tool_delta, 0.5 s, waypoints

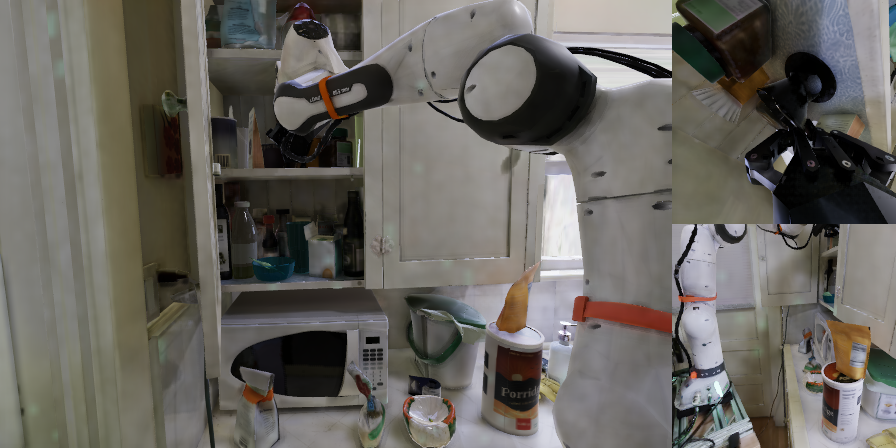R -151 -136 918, -31 47 82, -54 63 -56, 16. Camera 598, 0 10 99, 100 1 0

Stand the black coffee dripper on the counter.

R498502506500501500484
